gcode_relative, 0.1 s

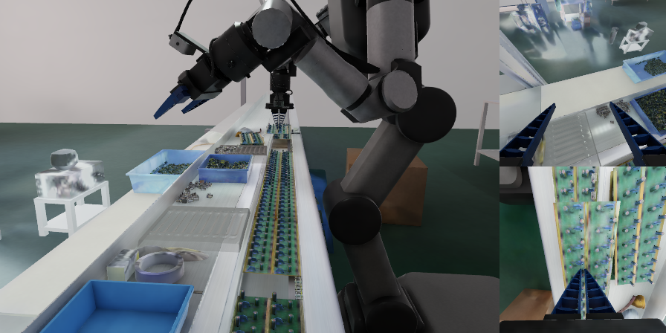R 235 -568 75, 0 0 -100, 100 2 0, 5. L 439 315 228, 78 -22 -59, -27 -96 0, 101. Camera 203 1094 311, 9 -97 -24, -100 -10 0

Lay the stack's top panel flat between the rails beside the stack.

T1 G91 G1 X-6.4 Y-3.3 Z-7.5 A0.0 B0.0 C-0.3 S0.0
